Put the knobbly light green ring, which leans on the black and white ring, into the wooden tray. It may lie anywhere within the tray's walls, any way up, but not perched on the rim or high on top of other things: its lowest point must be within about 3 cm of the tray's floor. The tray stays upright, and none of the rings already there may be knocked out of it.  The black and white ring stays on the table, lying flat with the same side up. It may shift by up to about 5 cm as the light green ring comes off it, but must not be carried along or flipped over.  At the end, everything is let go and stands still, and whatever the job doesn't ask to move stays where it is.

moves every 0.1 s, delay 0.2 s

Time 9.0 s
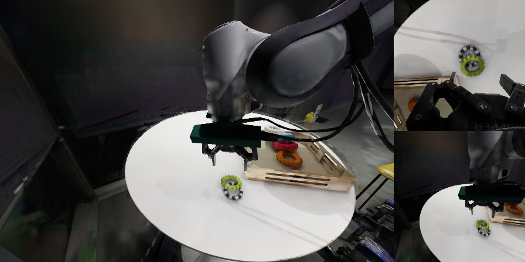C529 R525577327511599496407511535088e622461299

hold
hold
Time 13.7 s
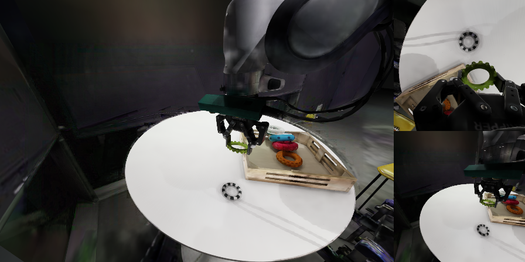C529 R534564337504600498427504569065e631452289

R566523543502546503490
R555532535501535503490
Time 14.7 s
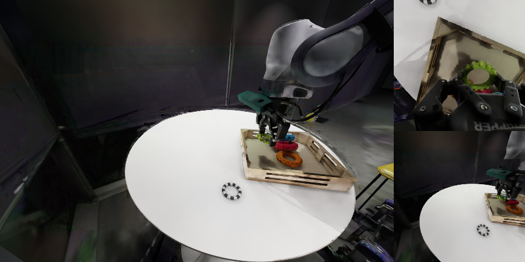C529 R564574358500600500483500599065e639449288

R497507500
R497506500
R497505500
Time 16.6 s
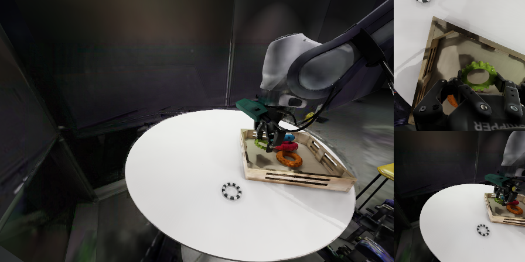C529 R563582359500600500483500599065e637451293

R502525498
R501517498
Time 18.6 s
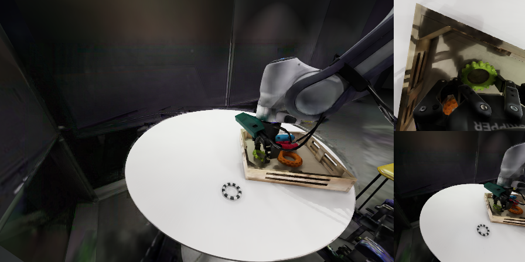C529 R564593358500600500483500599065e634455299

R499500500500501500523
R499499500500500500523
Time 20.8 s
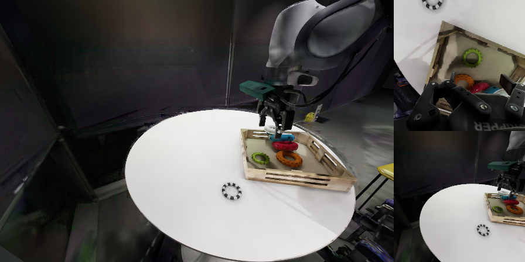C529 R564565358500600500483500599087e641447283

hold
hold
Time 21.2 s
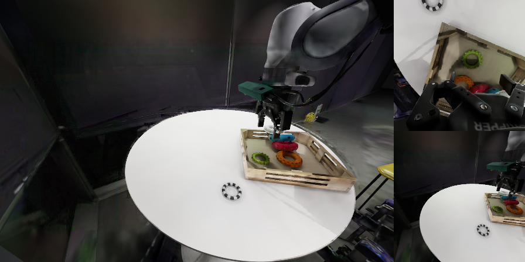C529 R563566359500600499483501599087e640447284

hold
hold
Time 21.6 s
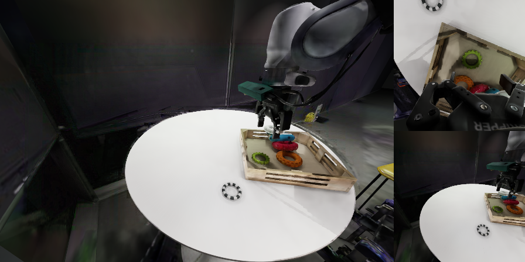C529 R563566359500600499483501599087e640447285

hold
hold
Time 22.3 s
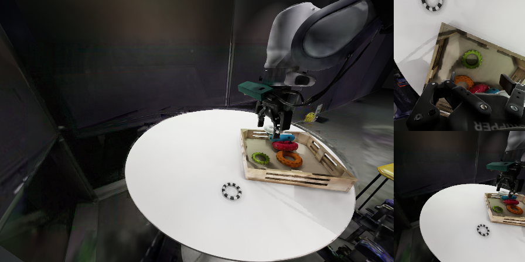C529 R563566359500600499483501599087e640447285

done
